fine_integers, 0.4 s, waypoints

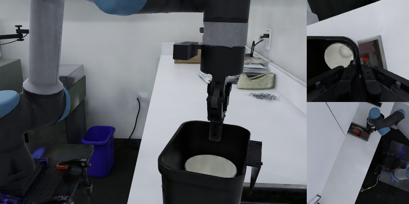R 547 -252 181, -3 -6 -100, 31 95 -6, 7. Camera 437 -780 409, -1 95 -31, 100 1 0
54677,-25217,18146,-4969,-30816,921,690

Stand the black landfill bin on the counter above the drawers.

53302,-10329,19379,-2300,-31250,951,2
